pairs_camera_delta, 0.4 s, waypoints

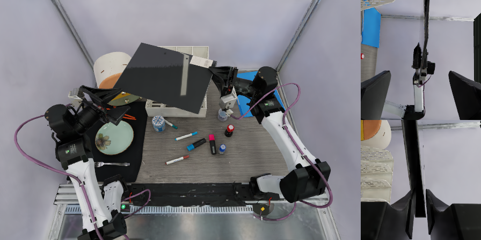R 111 -172 720, -96 -24 13, 2 -52 -86, 16. L -201 -70 665, 57 -69 44, -2 -55 -84, 89. Camera 963, -3 -50 -87

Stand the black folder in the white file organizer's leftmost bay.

R: position x=+0 y=-1 z=+0 rotation rx=-0.2 ry=+0.3 rz=+0.5 grip=-16 | L: position x=+34 y=-55 z=+34 rotation rx=-1.3 ry=-1.5 rz=+0.6 grip=-4
